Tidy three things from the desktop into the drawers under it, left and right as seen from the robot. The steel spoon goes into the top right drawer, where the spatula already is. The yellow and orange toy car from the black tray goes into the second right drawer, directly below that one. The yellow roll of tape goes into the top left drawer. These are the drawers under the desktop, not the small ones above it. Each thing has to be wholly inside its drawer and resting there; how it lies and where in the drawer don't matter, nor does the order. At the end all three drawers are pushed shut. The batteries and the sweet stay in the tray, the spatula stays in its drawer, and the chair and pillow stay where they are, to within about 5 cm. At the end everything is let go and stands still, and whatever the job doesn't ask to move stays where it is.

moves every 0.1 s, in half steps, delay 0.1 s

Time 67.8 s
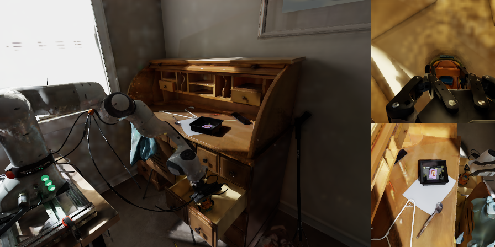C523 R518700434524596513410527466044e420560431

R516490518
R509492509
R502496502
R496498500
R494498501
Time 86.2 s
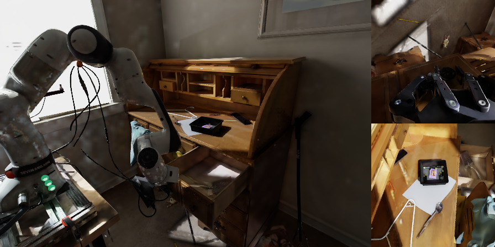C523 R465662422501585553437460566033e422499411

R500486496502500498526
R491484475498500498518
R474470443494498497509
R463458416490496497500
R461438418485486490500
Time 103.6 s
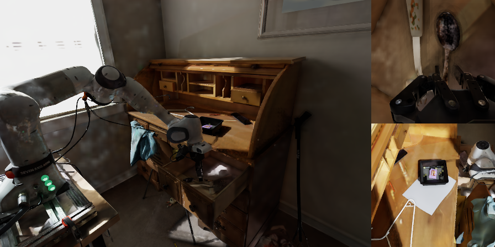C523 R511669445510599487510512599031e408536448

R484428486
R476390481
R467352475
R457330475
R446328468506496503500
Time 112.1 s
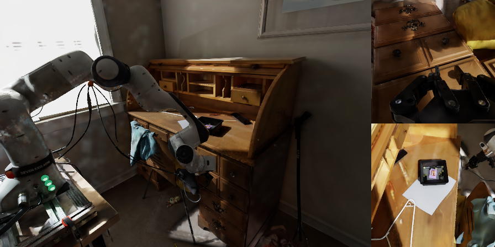C523 R518662446527575560435468569031e427523420

R474506499
R482504498
R490500499
hold
hold
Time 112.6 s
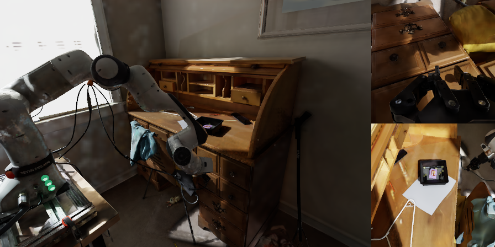C523 R514663446526575561435467568031e427522421

hold
hold
hold
hold
hold
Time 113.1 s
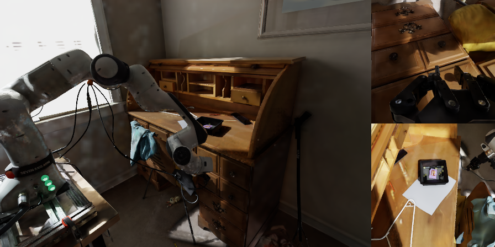C523 R514663446526575561435467568031e427522420

hold
hold
hold
hold
hold
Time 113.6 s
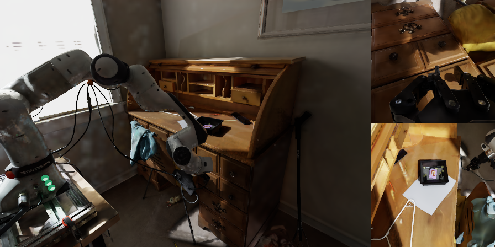C523 R514663446526575561434467568031e427522420

hold
hold
hold
hold
hold
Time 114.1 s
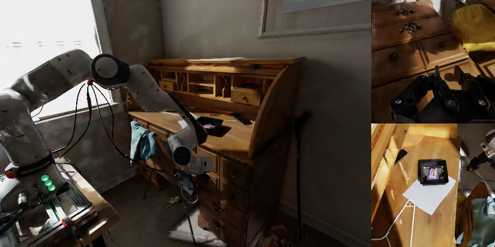C523 R514663446526575561434467568031e427522420

done
